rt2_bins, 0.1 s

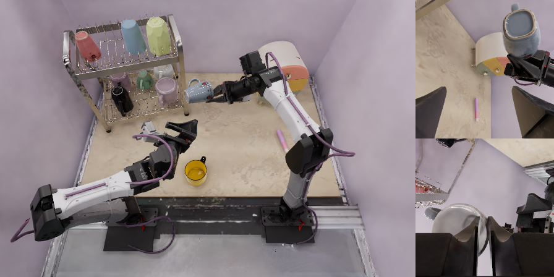R 357 1 302, 13 76 -64, -85 -24 -46, 11. L 250 80 272, 98 -14 -11, 4 -46 89, 88. Camera -169 15 954, 49 -1 -87, 0 -100 1

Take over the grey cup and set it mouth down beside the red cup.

0 128 131 129 128 127 128 255 127 130 132 122 124 130 0
